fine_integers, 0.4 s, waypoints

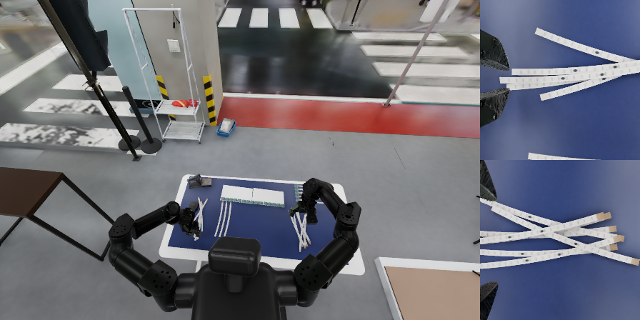R 446 -394 61, 0 0 -100, -1 100 0, 95. L 358 263 36, 0 0 -100, -18 -98 0, 24. Camera -124 -23 1308, 65 0 -76, -2 -100 -2
44598,-39351,6075,196,-31369,-38,9460,35823,26286,3572,31246,-2884,-64,2444

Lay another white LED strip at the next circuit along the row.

44598,-39344,6142,192,-31374,-27,9437,36052,26186,1738,31226,-3128,-98,1764
